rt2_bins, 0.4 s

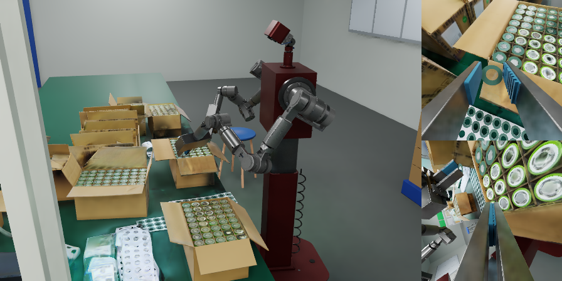R 336 -162 212, 30 70 -65, -20 -62 -76, 0. L 469 -19 203, 36 -63 -69, -87 -49 0, 29. Camera 527 1774 917, -10 -93 -34, -99 10 0

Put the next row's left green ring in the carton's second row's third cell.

0 121 47 128 128 133 124 255 118 62 129 124 127 115 170
